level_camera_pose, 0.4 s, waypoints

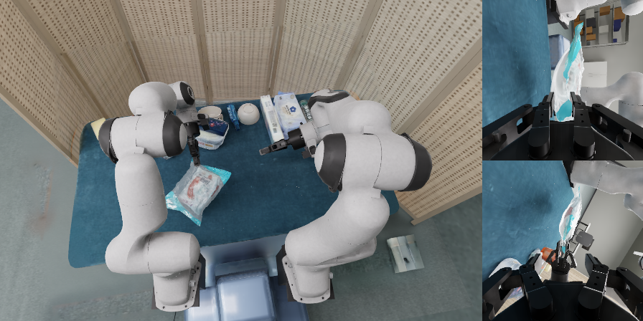R 91 943 524, -92 33 -23, -19 -86 -48, 63. L -176 1007 511, 22 34 -92, 1 -94 -34, 24. Camera 1173, 0 89 46, 100 0 0
R523736381408533477481414452063 L456752378522534408501406466024

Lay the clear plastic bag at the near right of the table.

R512741383401512488492406467063 L463745381555532423508406467000
